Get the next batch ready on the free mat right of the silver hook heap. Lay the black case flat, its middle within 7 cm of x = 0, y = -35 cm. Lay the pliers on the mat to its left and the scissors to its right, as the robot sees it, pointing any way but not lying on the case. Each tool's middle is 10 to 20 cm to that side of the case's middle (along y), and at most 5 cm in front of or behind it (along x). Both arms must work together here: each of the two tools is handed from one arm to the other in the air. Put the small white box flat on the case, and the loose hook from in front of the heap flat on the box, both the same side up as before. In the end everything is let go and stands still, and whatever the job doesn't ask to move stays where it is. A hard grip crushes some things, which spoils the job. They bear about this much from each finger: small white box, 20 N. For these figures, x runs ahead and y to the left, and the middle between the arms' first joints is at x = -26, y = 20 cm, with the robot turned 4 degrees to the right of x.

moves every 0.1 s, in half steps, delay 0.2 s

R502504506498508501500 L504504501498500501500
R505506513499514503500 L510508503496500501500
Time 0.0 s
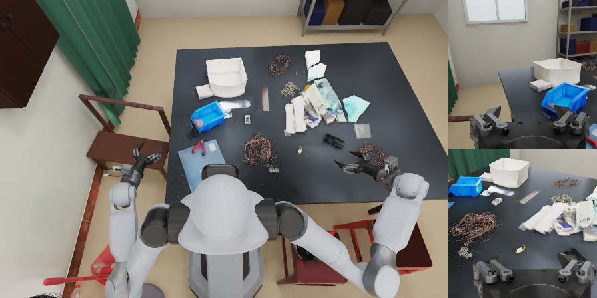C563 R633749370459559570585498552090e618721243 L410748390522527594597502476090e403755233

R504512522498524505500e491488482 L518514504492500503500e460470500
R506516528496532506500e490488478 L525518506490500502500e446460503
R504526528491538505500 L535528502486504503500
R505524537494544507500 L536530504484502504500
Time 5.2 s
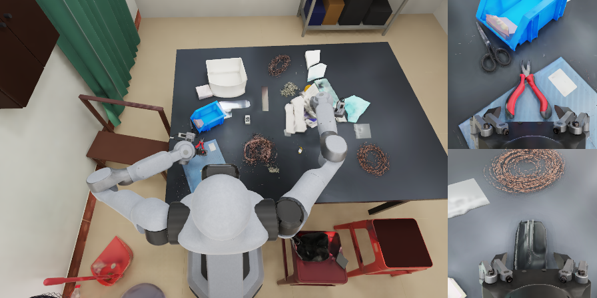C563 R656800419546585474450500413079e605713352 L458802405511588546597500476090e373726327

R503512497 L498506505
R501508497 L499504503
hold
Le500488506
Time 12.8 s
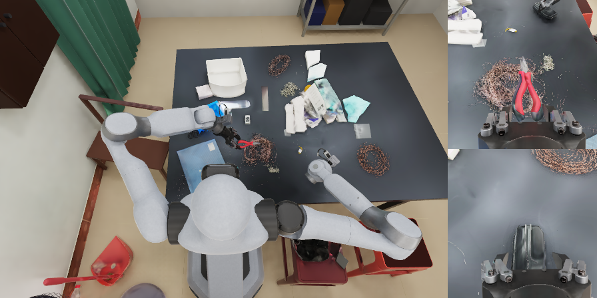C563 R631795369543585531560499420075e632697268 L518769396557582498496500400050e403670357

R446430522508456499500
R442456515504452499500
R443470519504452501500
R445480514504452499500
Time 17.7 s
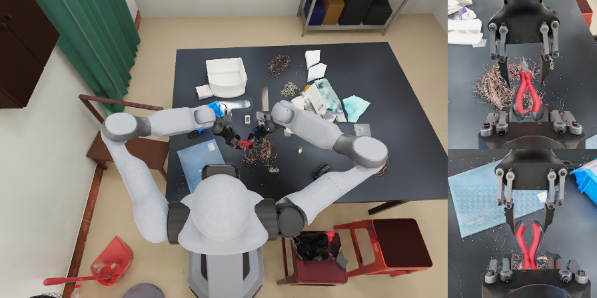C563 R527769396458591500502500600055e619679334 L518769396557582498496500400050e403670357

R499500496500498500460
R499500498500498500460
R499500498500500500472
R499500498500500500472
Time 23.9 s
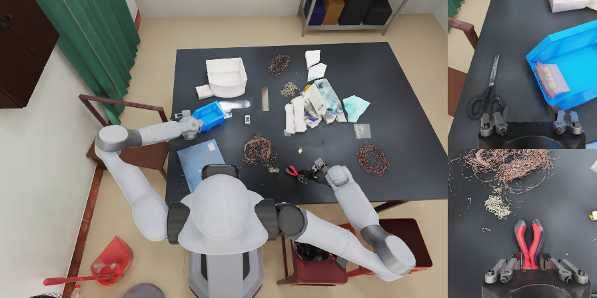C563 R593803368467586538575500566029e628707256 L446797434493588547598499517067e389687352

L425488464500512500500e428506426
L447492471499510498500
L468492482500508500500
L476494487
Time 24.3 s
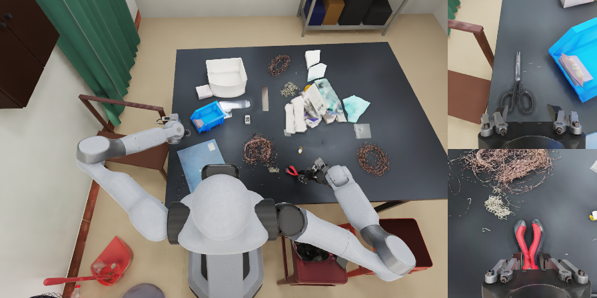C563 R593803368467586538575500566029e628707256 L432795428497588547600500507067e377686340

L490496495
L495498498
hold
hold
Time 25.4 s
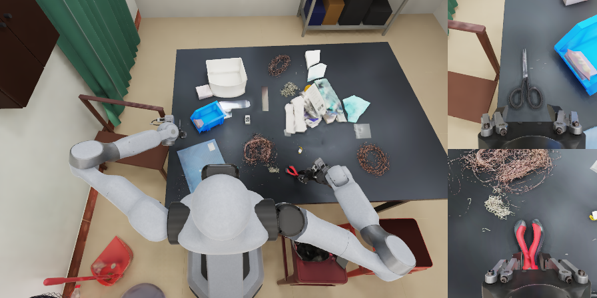C563 R593803368467586538575500566029e628707256 L429794426498588547600500505067e373686336

R499500498500500500521 L495546517498500501512
R499500498500500500506 L498546518
Re504484505 L499536515
Re505480507 L497528510e505522509
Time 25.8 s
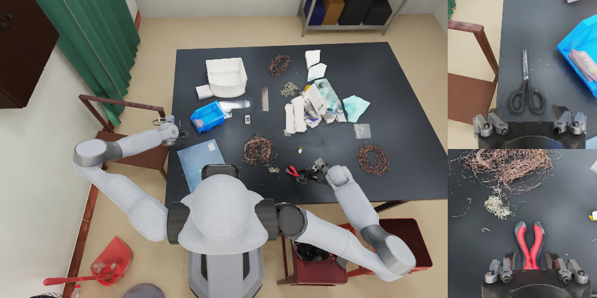C563 R593803368467586538575500566052e628706256 L428801430498588548600500504084e375688338

L500520506e501518504
L501512504
L503506503
L504502501
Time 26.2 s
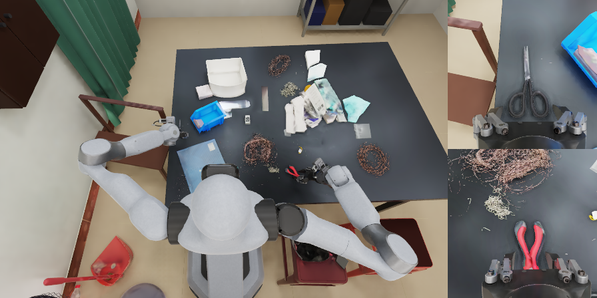C563 R593803368467586538575500566052e628705256 L427804431498588547600500505084e376691340

L504502501
L504502501
L504502501
L502500499499500498460
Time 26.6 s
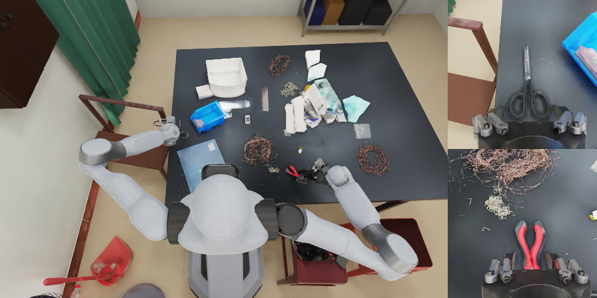C563 R593803367467586538575500566052e628705256 L427805431498588547600500505084e376691340

L502500499499500498460
L498500501500500500460
L498502501500500500460
L499502498500500500460
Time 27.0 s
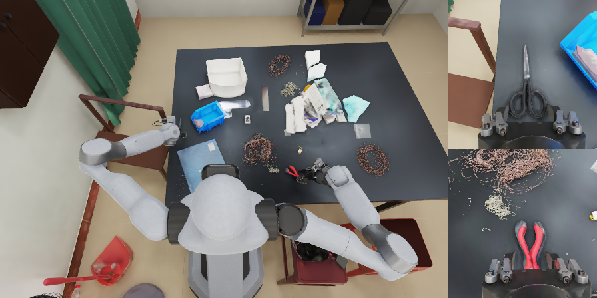C563 R593803367467586538575500566052e628704257 L428805432498588547600500504064e376691340

L499500498500500500460
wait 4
R500484500 L500484500
R500468500 L500466500
R491442505 L503438484
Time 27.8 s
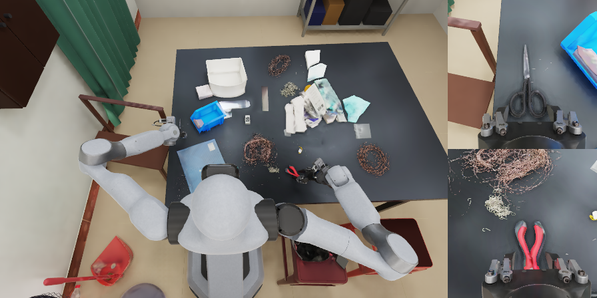C563 R593803367467586538575500566052e628704256 L428805431498588547600500504064e376691340

R482426509 L505422468
R474436516e503484503 L510432462
R470454517e507478514 L510448464e476496462
R478474510 L507468474e482502473
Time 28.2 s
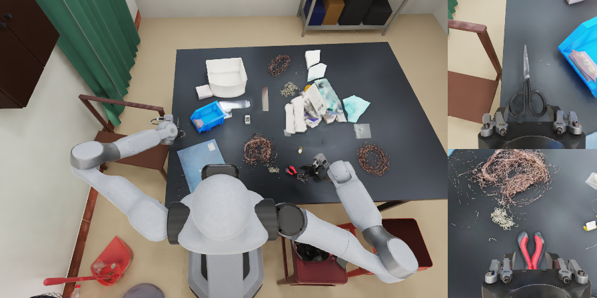C563 R591791369467586538575500566052e628704254 L427794426498588547600500505064e372687335

R486484507 L508478486
R494494502 L504490494
Re501490502 L503492501
Re501490502 L503494501
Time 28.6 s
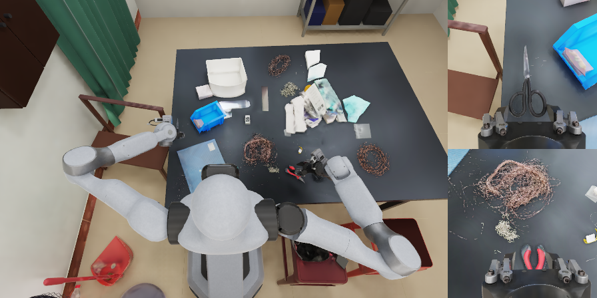C563 R587786371467586538575500566052e629702256 L428788421498588547600500504064e369687330

L501494504
L501494504
L501496504
L501496502
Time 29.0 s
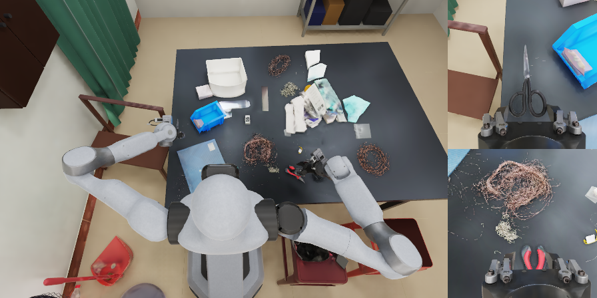C563 R587786371467586538575500566052e629701257 L428788421498588547600500504064e369687330

hold
hold
hold
hold
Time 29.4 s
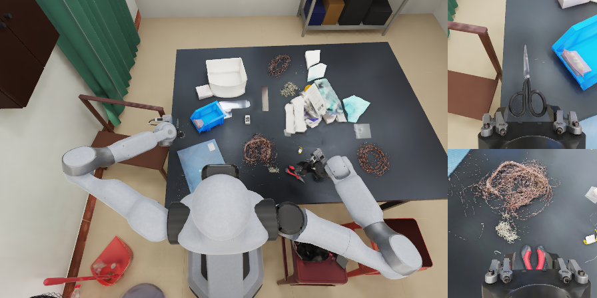C563 R587786371467586538575500566052e629701257 L428787421498588547600500504064e369686330

R491496505500496500500 L514490497500506500490
R483490511500492500500 L530480493500514500490
R470482517499484498500 L555466488501526497490
R463476522499480498500e517482553 L572458482503534497490
R454470532499474498500e518480568 L589460476504542499490
R450470531499470496500 L600466472504546499490
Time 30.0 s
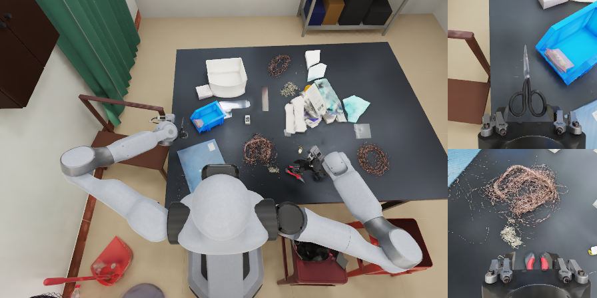C563 R580782374463587534567500574052e631700265 L438782419507588547599499488064e369685329

R447468534499470498500 L607476472503548497490
R447466534499472498500 L607482472501548497490
R448464538501472496500 L604486470502548499490
R445464537501470497500 L604486470504550499490
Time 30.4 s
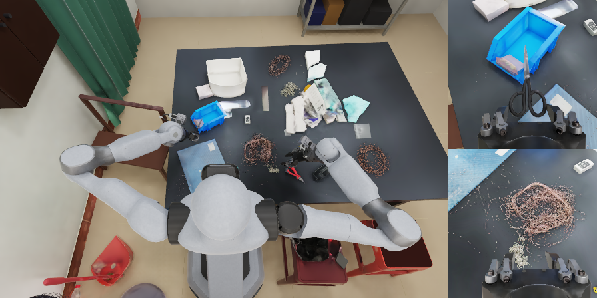C563 R570777379459588525552500586052e634698278 L456777414522587544591498459064e371682331

R445466537499470498500 L604490469503550497490e535468538
R448466538499472498500 L602492469501548497490e544462544
R448464538501472497500 L593490475503546501490
R448466538501470496500 L595490474502546499490
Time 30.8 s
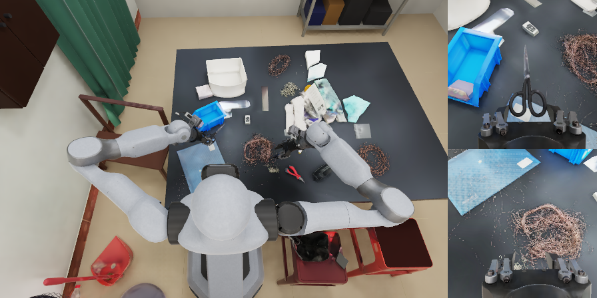C563 R556770386456589513529500596052e634696299 L481773407541585533567497425064e378678339

R445466537501470497500 L601488474502548499490
R446464539499472498500 L599490474504548499490e570464551
R455468534499474498500 L589492476504542499490e571460544
R459472532501478497500 L572494482503536501490
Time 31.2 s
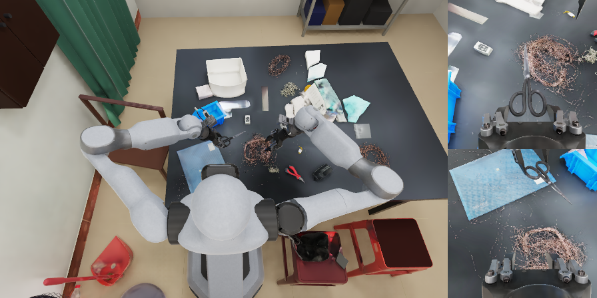C563 R545763392456590502506500600052e629693317 L503770401552584518536498407064e389673348

R469478526501484497500e472462553 L559496487500528500490
R474480522499486498500e475458541 L548496491502522499490
R489490517499492498500 L532498495502516499490e545464513
R493494509500494500500 L521502494500510500490e543458506
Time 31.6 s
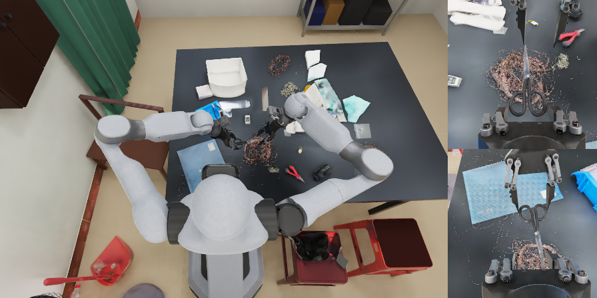C563 R537758397457590496492500600052e624688329 L516769398554584508515500401064e400668355

R497496503 L501504502
R499498503e496486501 L496504501
Re497488499 L497504499
R503500503
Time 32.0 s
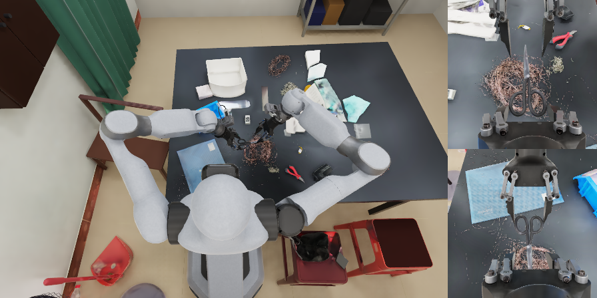C563 R535757398457590495489500599052e622685332 L518769397555583506511500401064e405664356

hold
hold
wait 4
R497516499500500500483
R493534498500500500483
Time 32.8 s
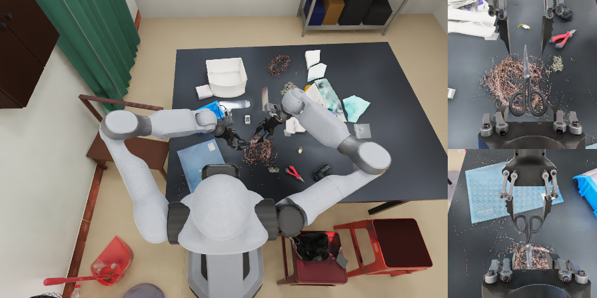C563 R536757399457590495489500599052e622685332 L518769397555583506510500401064e405663356

R486546492497500499488
R482546492e492494514
R485534493e491488510
R492524495
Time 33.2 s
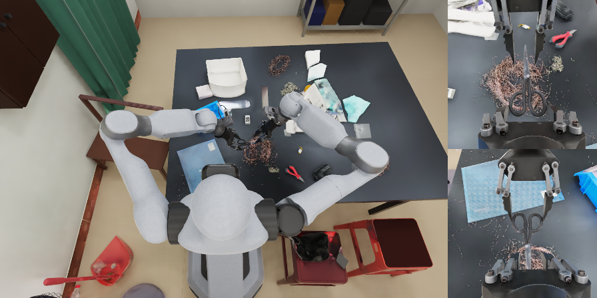C563 R534764399457590496490500599035e622685333 L518769397555584506510500401064e405663356

R492514496
R494510496
R496506495
R497504497
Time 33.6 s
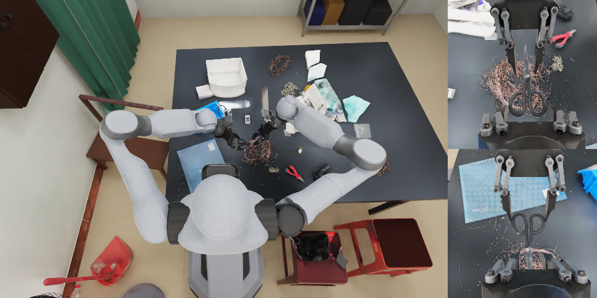C563 R532768398458591495490500599035e620684334 L518769397555584506510500401064e405663356

R499502496
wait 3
R499502498500500500466
R500502500500500500466
R500500500500500500478
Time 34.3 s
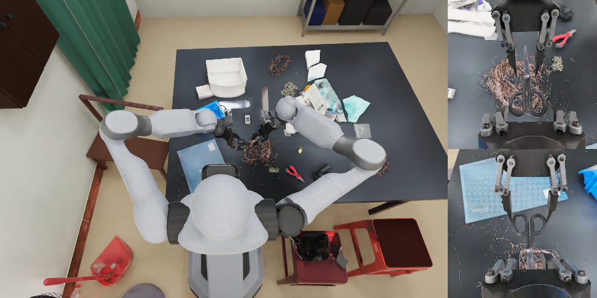C563 R532769398458590495489500599023e620685335 L518769397555584506510500401064e405663356

R500500500500500500492
R500500500500500500492
R500500500500500500492
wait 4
L502500499500500500520
L502500499500500500520
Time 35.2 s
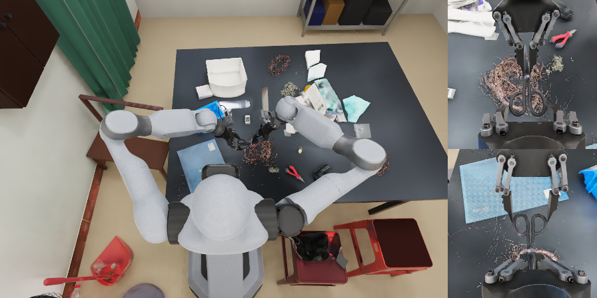C563 R532769398458590495489501599009e620685335 L518769397555584506511500401064e405663356

L500500500500500500516
L500500500500500500505
hold
hold
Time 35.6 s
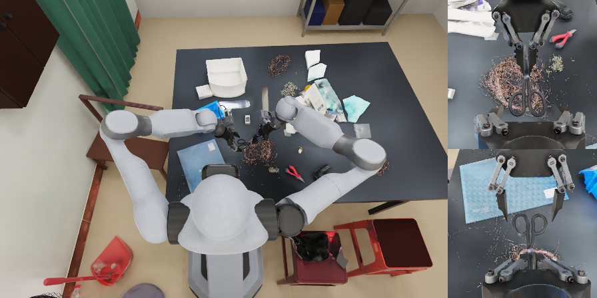C563 R532769398458590495489501599009e621685334 L518769397555584506510500401082e405663356

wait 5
R518502498500504500492 L491486499
R537506495500510500492 L482474498
R566510489500516500492 L466454500
R586510484502520499492 L453442500e473450455
R608514480502528499492 L427450505e459454445
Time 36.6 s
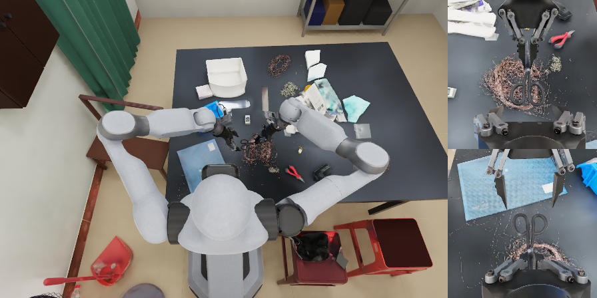C563 R537770397457590497494501600009e623686329 L516765396555584505510499401082e403661353

R617514476501530502492 L403462510
R621516477501532502492 L393476511
R621516477501532502492 L396478512
R621516477501530502492 L406482511
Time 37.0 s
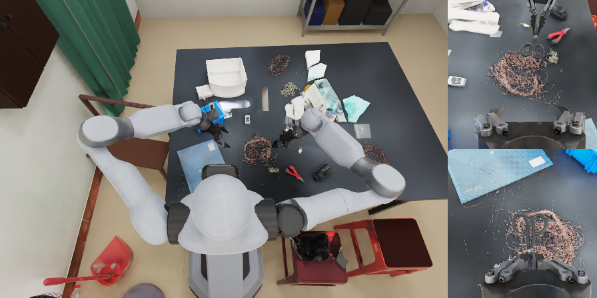C563 R564773393458590508518500598009e632692307 L497756397555584505510500400082e392655342

R624516478500530500492 L417482511
R625514480500532500492 L434484511
R625514480501532502492 L447488511
R627514481501532502492 L464492507
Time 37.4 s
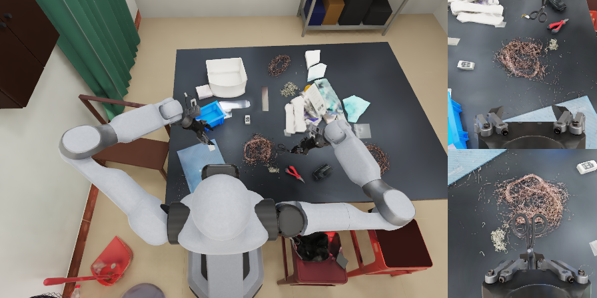C563 R590777387460590517539500592009e634698288 L481753399555584505510499400082e383655333

R629514481501532502492 L477494506
R629516481500532500492 L489496504
R630518478500534500492 L494498502
R628516479500534500492
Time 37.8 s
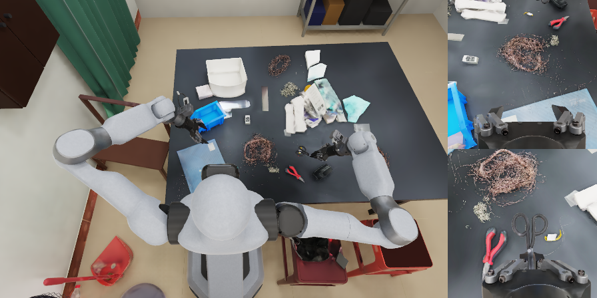C563 R616781383465590526559500581009e634702276 L476752399555584505510500401082e381655330

R630516478502532499492
R631514480503532501492
R632518477501534502492
R624524478500532500492 Le506488500
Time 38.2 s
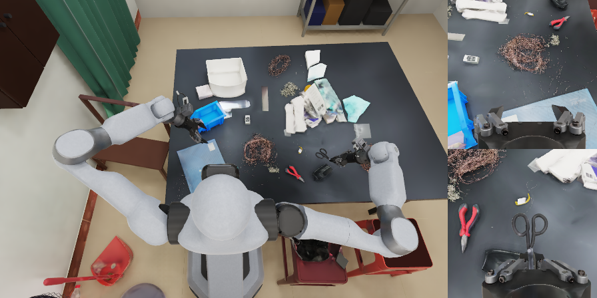C563 R642784379471589534576500565009e633703271 L475751400555584505510500401082e381655329

R614528480500528500492 Le508488499
R578544486500518500492
R550560492499512498492
R523560494
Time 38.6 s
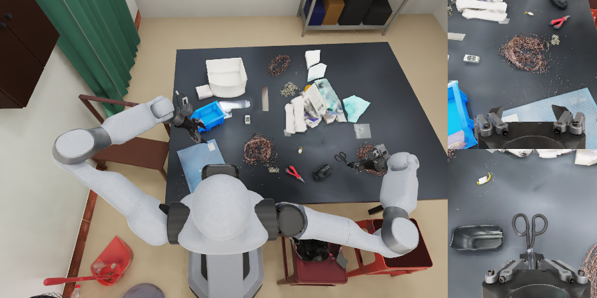C563 R664790375478589540587500549009e633703273 L475751400555584506510500401082e381654329

R509552495
R503540497
R501530497
R502518499
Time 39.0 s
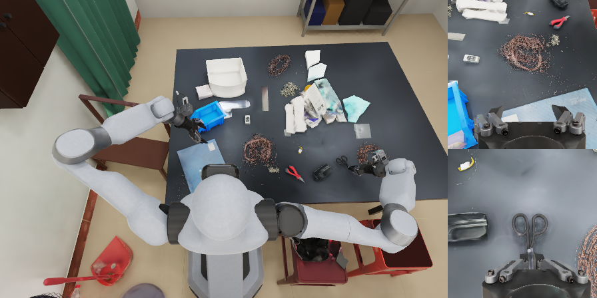C563 R666800375479589540588500547009e634702276 L475751399555584506510500401082e381654329

R502510499
R502504499
hold
hold
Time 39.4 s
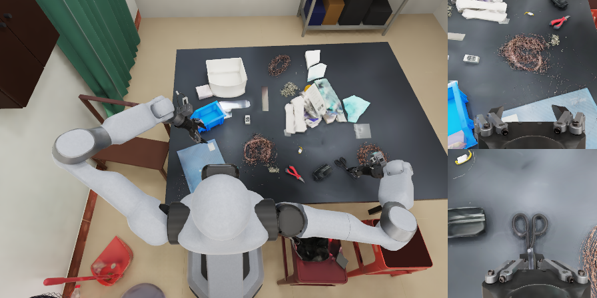C563 R666803374479589539588500547009e634701278 L475751400555584506510500401082e381654329

hold
R501498502500500500540
R501498502500500500540
R501498502500500500532
R500496500500500500512
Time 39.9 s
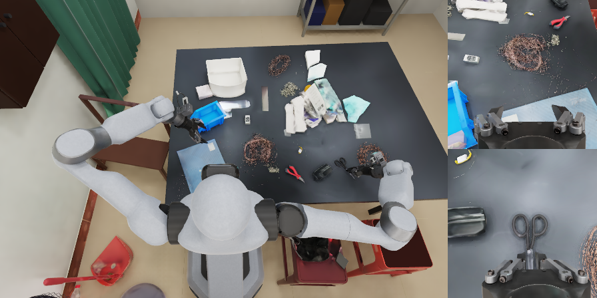C563 R666803374479589539588500547026e634701278 L475751400555584506510500401082e381654329

R500494500
R498494501
R498478501
R498462501
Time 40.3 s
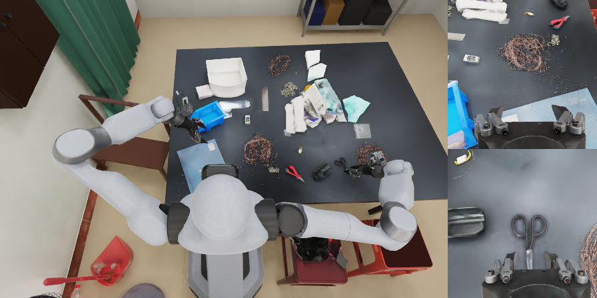C563 R667803374479590539588500547048e634701277 L475751400555584506510500401082e381654329

R493432509
R485412512503502501500
R447420536510504503500
R413438553512508504500
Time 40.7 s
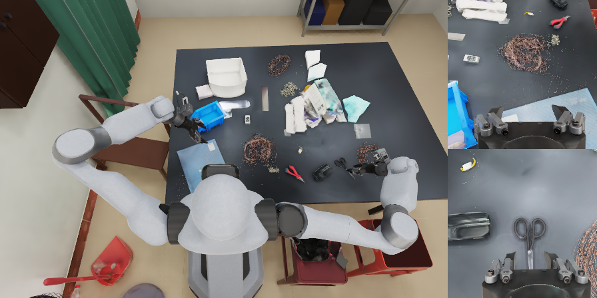C563 R666794374479590538588500547048e633703274 L475751400555584506510500401082e381654329

R388468562510508505500
R381486565511506502500
R379498559510506503500
R380498557508508505500
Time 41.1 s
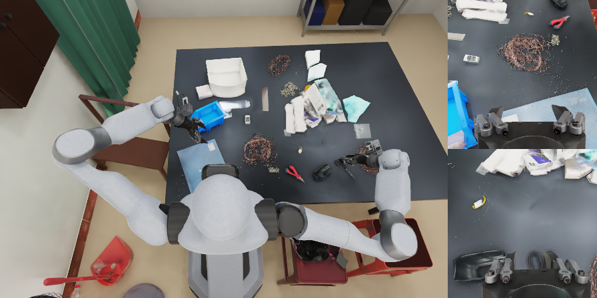C563 R647783386481586547592499539048e632706268 L475751400555584506510500401082e381654329

R381496558510508505500e504494511
R380498557510508503500e508484521
R379502553507506502500
R379502553508506504500
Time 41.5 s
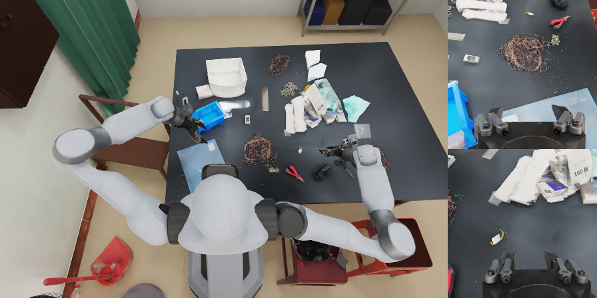C563 R627782398483582555595499531048e632707269 L475751400555584506510500401082e381654329

R381500554505508502500
R381500554503508501500
R379498555498506501500
R383500553496508499500
